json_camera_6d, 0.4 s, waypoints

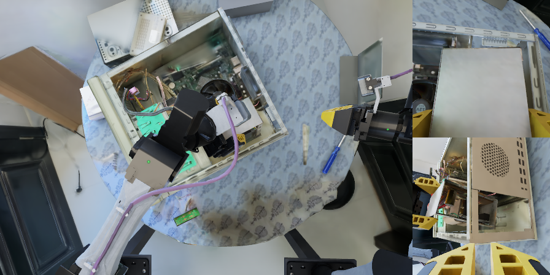R 276 -51 629, -84 -24 48, 53 -23 82, 9. L 59 -35 639, 70 -23 67, 47 86 -19, 69. Camera 857, -5 -1 -100
{"right": {"position": [0.276, -0.051, 0.629], "rotation": [0.080, -0.944, -0.321, 0.529, -0.233, 0.816], "gripper": 0.009}, "left": {"position": [0.059, -0.035, 0.639], "rotation": [0.535, -0.449, -0.716, 0.469, 0.862, -0.190], "gripper": 0.069}}

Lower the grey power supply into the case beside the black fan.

{"right": {"position": [0.276, -0.051, 0.629], "rotation": [0.080, -0.944, -0.321, 0.529, -0.233, 0.816], "gripper": 0.009}, "left": {"position": [0.073, -0.036, 0.669], "rotation": [0.520, -0.421, -0.743, 0.467, 0.869, -0.165], "gripper": 0.028}}
